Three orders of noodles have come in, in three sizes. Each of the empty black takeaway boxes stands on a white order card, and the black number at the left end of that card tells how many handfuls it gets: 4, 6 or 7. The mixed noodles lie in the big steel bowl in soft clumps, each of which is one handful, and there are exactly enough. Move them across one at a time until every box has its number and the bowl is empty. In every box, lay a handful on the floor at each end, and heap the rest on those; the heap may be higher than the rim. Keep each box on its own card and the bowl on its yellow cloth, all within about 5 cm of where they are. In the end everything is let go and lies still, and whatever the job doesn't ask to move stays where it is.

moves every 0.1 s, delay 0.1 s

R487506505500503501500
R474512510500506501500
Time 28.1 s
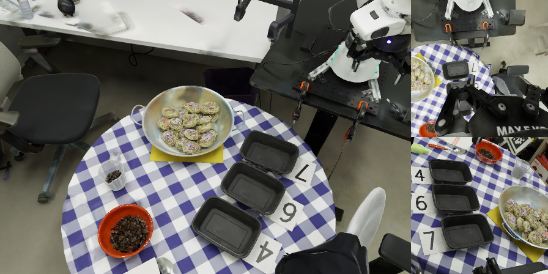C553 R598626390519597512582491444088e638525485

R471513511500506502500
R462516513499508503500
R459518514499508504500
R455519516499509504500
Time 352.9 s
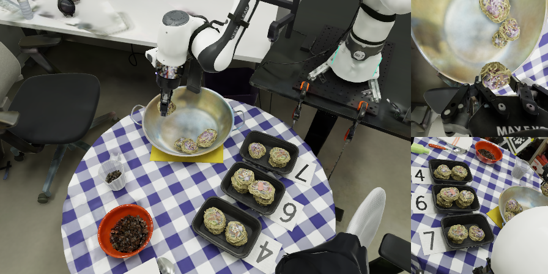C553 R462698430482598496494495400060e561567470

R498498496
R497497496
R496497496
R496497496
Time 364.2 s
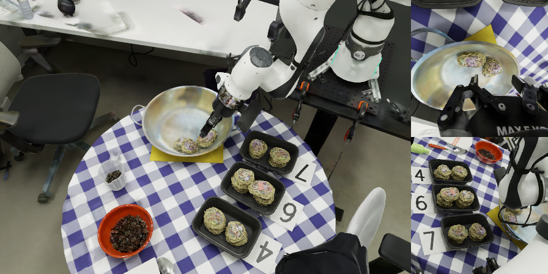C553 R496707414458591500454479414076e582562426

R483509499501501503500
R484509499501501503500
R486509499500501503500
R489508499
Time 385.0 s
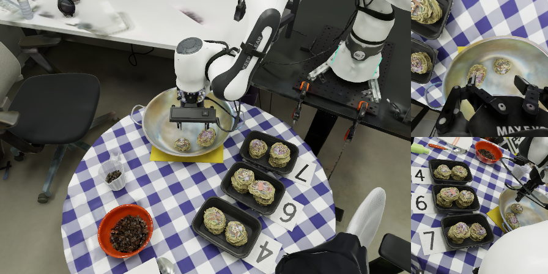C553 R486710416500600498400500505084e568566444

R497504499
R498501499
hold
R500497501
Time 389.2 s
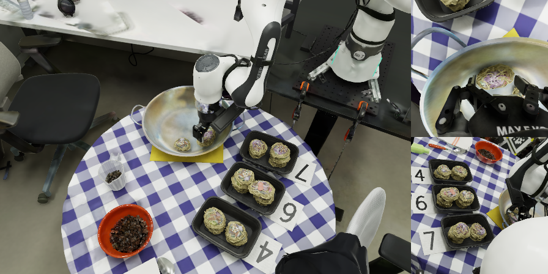C553 R500729425502600502433503426084e562572450

R488524495498498503500
R488520496498498503500
R489517496498498503500
R490514497498498502500
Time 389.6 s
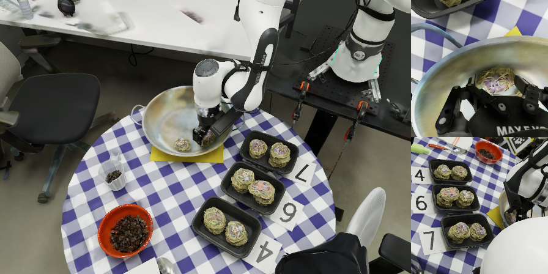C553 R499732424502600501433502426084e560575450

R490513497498498502500
R490513497498498502500
R490513497498498502500
R490513497498498502500
R491513497
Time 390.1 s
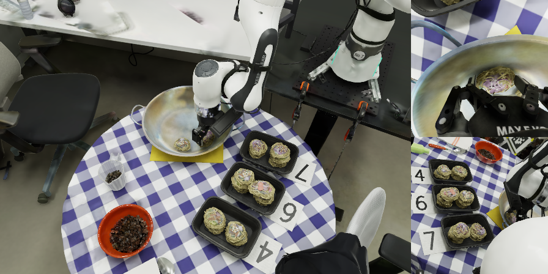C553 R499733424502600501434502425084e560576450

R494512497499500501460
R495511497499500501460
R495511497499500501460
R497513498499500501460
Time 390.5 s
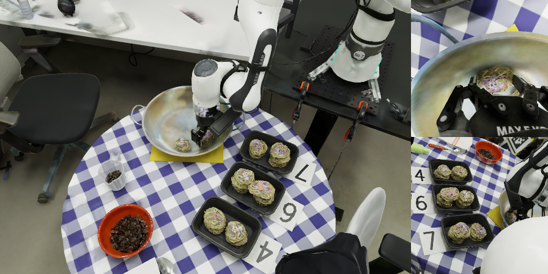C553 R498733424501600500434501425077e560576450

R497514499499500501460
R498514499499500501460
R498514499499500501460
R498514499499500501460
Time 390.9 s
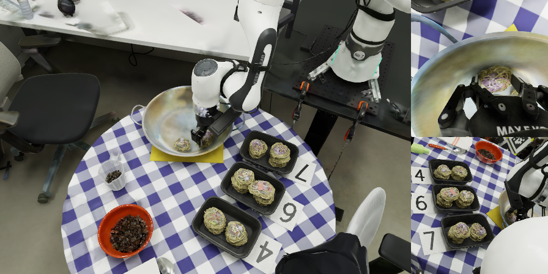C553 R497732424501600500434501425073e560576450

R498515499499500501460
R498515499
R498515499
R498515499
R498515499
R498510499
R498506499
R498492499
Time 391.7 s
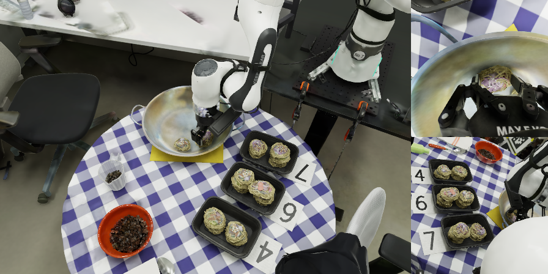C553 R497732424501600500434501425071e560575450

R499479499
R500463499500496500460
R503449500500493499460
R507435501500491498460
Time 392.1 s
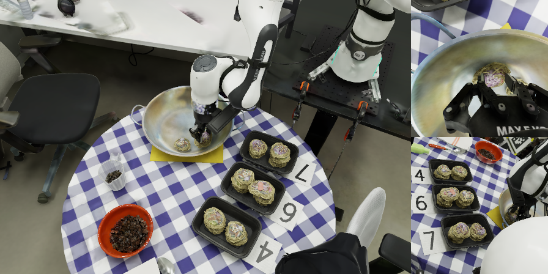C553 R495727423499600499435499424046e562572451

R511426503501490498460
R513422505501489497466
R516422506501488497476
R518443507501491497486
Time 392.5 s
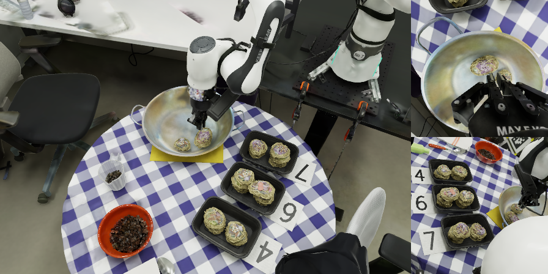C553 R492709422498600499443498418009e567561454

R518464507502495497500
R518483507502497497500
R516494505502498497500
R514497504501499497500
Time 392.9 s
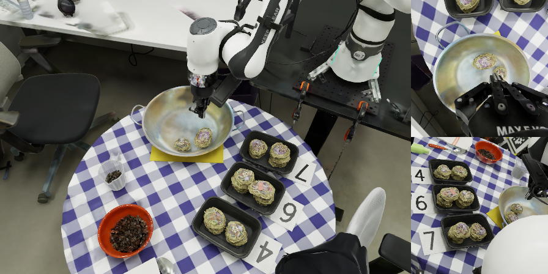C553 R494699423498600499448498415000e572553456

R512496503
R509495502
R506494501
R503494501
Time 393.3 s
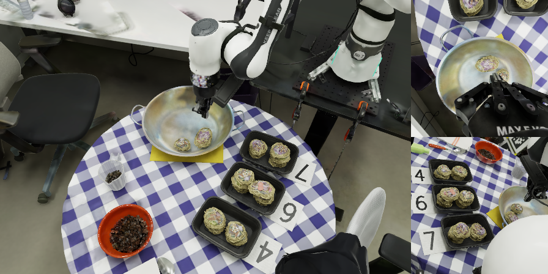C553 R496699423500600500448500415000e573553457

R501496501
hold
hold
R500502499
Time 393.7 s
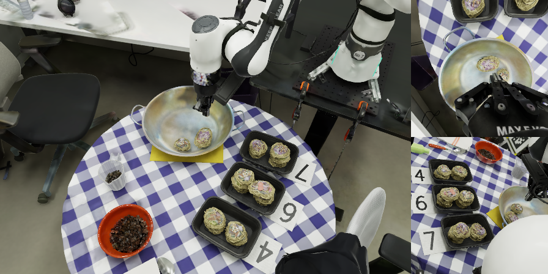C553 R497697424501600500448500414000e574551457

R500502499
R499502498
R499502498
R499502499
R498502499
R498502499
R498502499
R498502499
R498502499
R498502499
R498502499
R498501499
R498501499
R497500499
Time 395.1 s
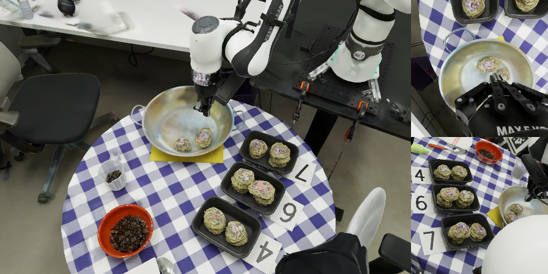C553 R497698424501600500448500415000e574551457

R498500499
hold
hold
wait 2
R499510500499493503540
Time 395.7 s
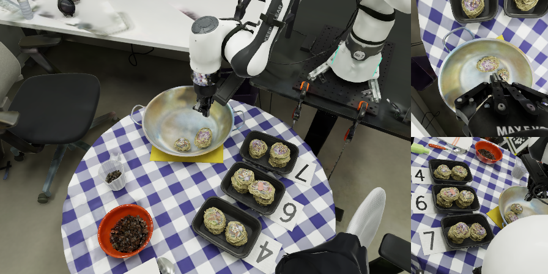C553 R497698424501600500448500415000e573552457

R498519500499486505540
R499526501498483506540
R501528504499482506540
R501525505499484505540
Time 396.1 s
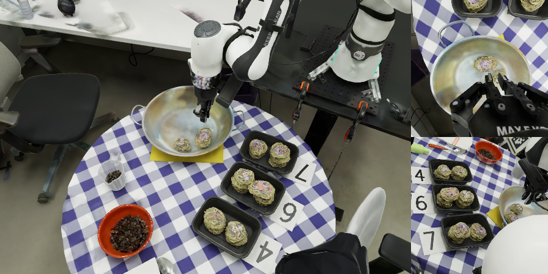C553 R496703423497600497460496408030e571555457

R501516504499489504540
R501511503499490503540
R501507502499491503539
R502507501499491503529
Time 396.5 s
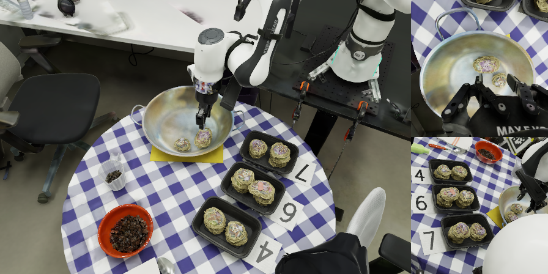C553 R495708424494600496469494405063e568558457

R502508501499491504520
R503509501499491504511
R503510502499491503500
R504507502500493502500
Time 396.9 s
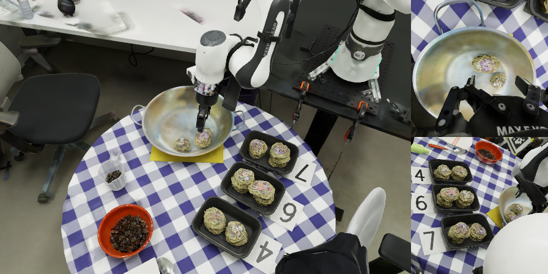C553 R495711424492600494476493403088e567560458

R503503501500496502500
R503500500500497502500
R503498500
R503498501
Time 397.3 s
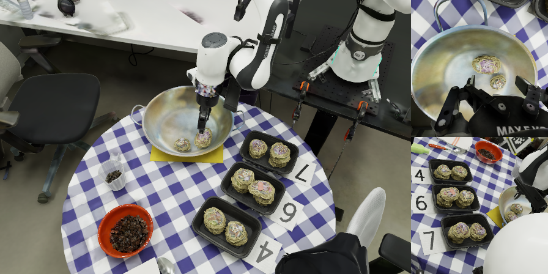C553 R495713424491599494480492402088e566561458

R504499501
R504499501
R503498502
R502498501
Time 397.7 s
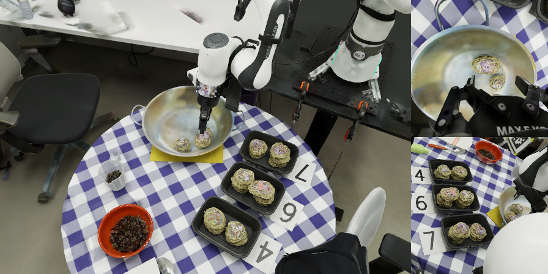C553 R495713424490599494482492402088e566561458

R501497501
R501497500
R501497500
R501497500
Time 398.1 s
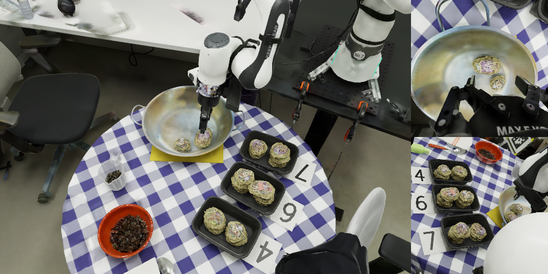C553 R496713424490599494482492402088e566561459

R501498500
hold
hold
hold
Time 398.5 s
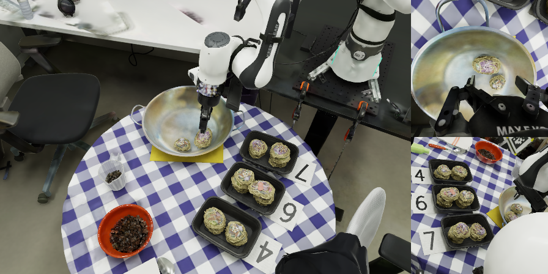C553 R496712424490599494481492402088e566560459

hold
R499502501500508499500
R499504502500517498500
R498506503500523497500
R498507504500526497500
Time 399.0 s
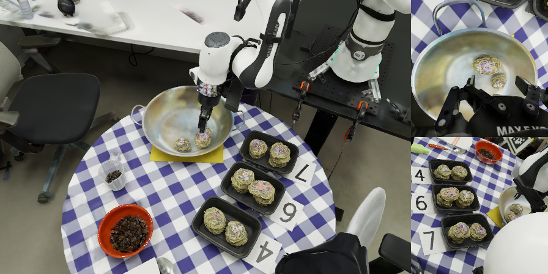C553 R496712424490599494473491404088e566560458

R497509503501527496500
R497510502501528496500
R497512501501528496500
R496513500501528496500
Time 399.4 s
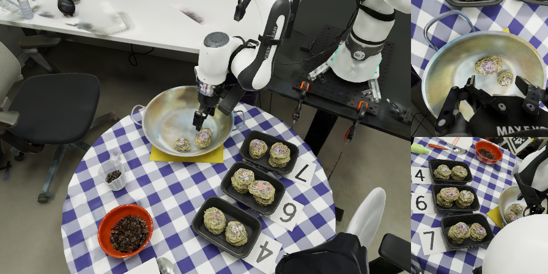C553 R496713426491599495445491417088e567560456

R495514500501528496500
R494515500501528496500
R493515500501528495500
R493515500501528495500
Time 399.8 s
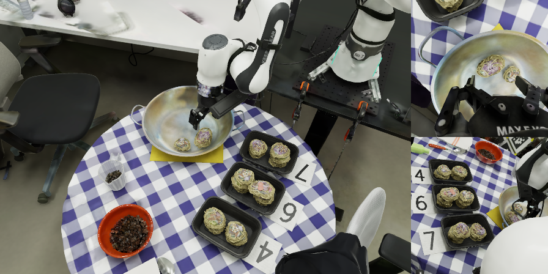C553 R496715427493600497424492436088e567561452

R493515499501528495500
R493515499501528496500
R494515498501528496500
R494515497501528496500
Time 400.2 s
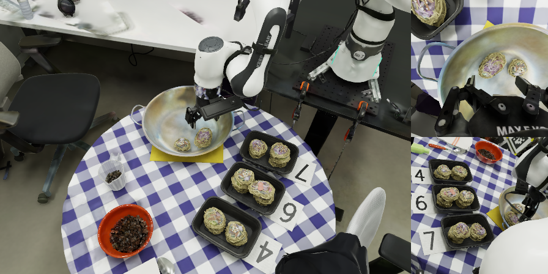C553 R496717427495600498408495460088e567563449

R495515497501528496500
R494515497501528496500
R494517497501526496500
R494519496501524496500
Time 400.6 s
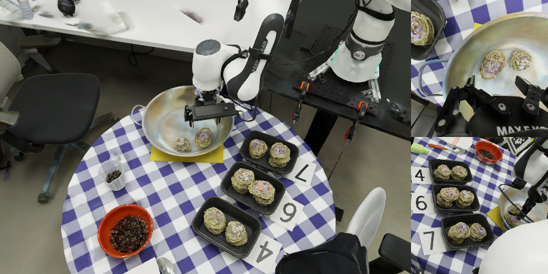C553 R496719428497600499401497487088e567566446

R494525496501517496500
R495531496501510497500
R495533496501505498500
R494533496
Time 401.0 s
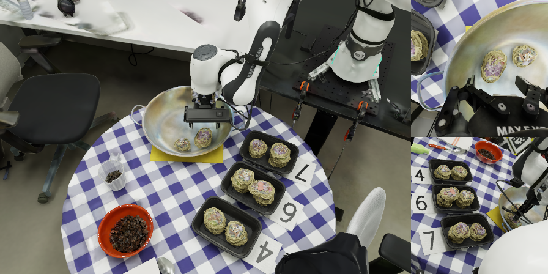C553 R496723428499600500400499500088e566569444

R493531495
R492528494
R491525494
R491522494
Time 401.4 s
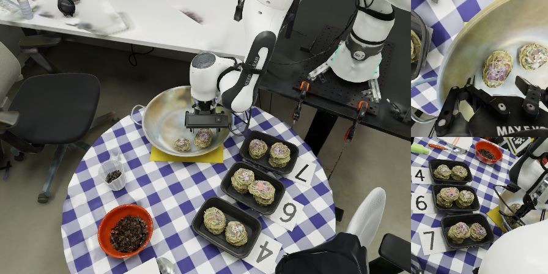C553 R496731428501600501400501502088e564574443

R491518493
R492515493
R492512493
R492510494
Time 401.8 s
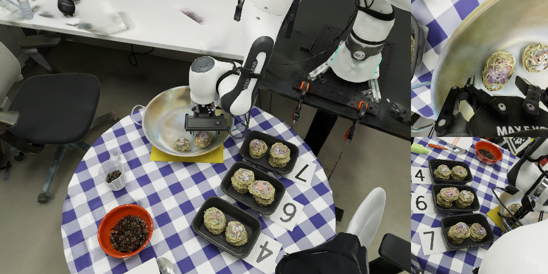C553 R496733428501600501400501502088e563577442

R493509494
R493509494
R493509494
R494508494
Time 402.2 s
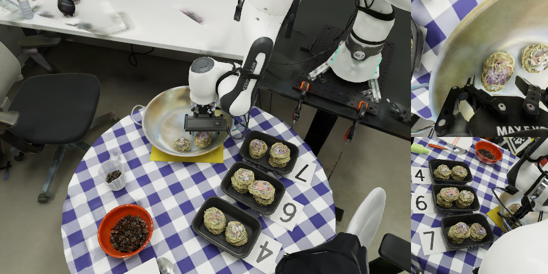C553 R495734428501600500400501503088e562578442

R496507496499499501460
R497504499500498501460
R498501502500498500460
R499500502500499500460
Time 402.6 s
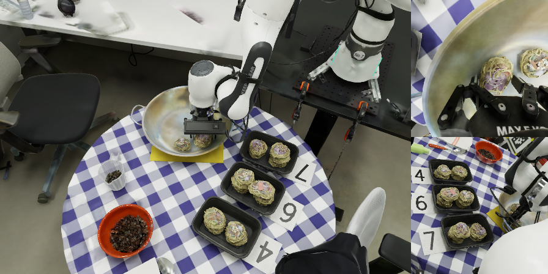C553 R494735426500600500400500503070e562580441

R500499502500500500460
R501500503500500500460
R501500503500500500460
R501500503501500500460
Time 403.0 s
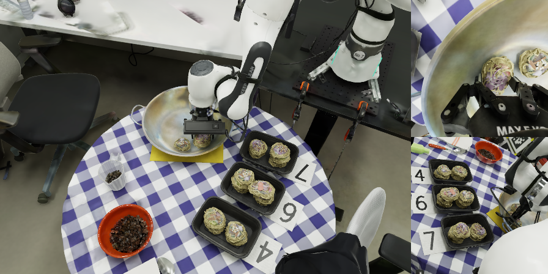C553 R494735426500600499400500502060e562580441

R501500503501499500460
R501500503
R501500503
R501500503
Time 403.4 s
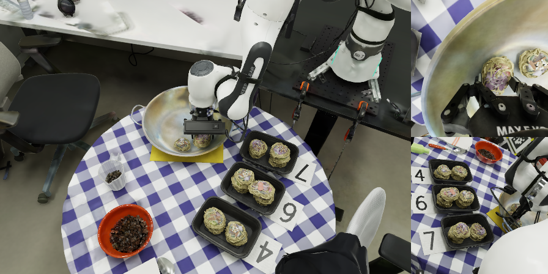C553 R494735426500600500400500502060e562580441

R501500503
R501496503
R501492502
R501476502500499499490
R502460501500497499490
R504443499499490499490
R508429498500483498490
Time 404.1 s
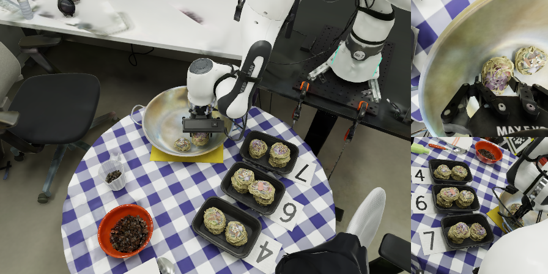C553 R491731427497600500400497499060e564576441

R513422499500478497490
R516420501500476496490
R518421502501475496490
R519423504501474496490
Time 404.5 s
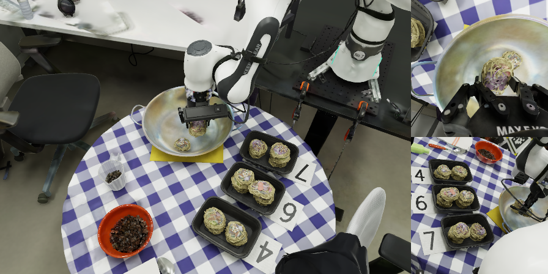C553 R489715426497600499402496479060e568566444

R519443505501482496490
R519462506501489496490
R518479507501495496490
R516489507501497496490
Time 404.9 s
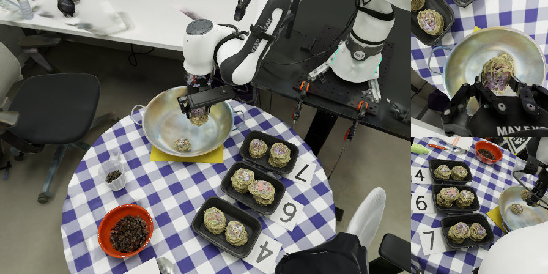C553 R490700425497600499407497463060e574556447

R514492506501498496490
R512491505501498497490
R509490503
R506490501
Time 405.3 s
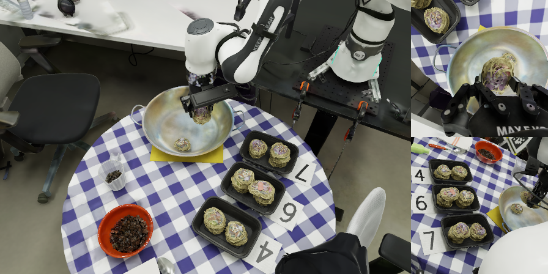C553 R493700427499600501408500461060e575554448

R504493499
R502496498
hold
R500503499
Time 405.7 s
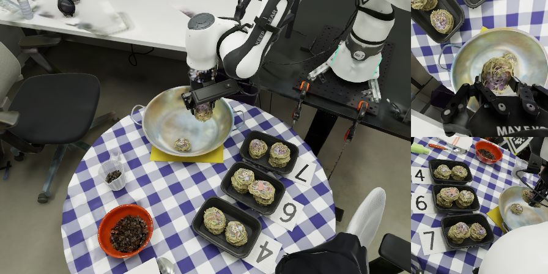C553 R494697427500600500408500460060e576552449

R499503499
R498503500
R498503500
R498503500
R498503499
R498503499
R498503499
R498502499
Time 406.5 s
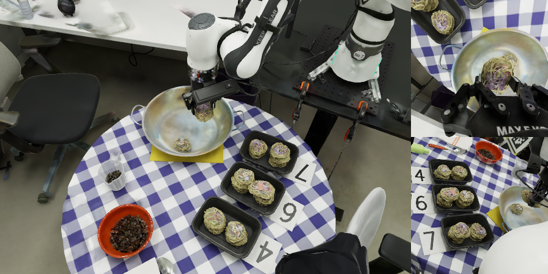C553 R495697427501600500408501461060e576552449

R497502499
R497501499
R496500499
R496500499
R497500499
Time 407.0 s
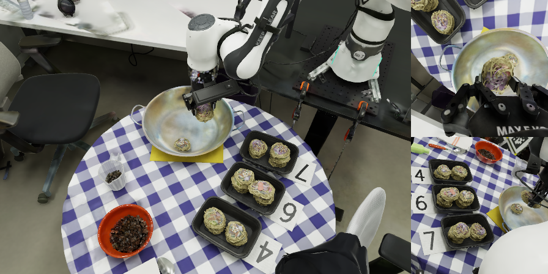C553 R495698427501600500408501461060e576552449

R498500499
hold
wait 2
R514501496500495501490
R528503491500489501490
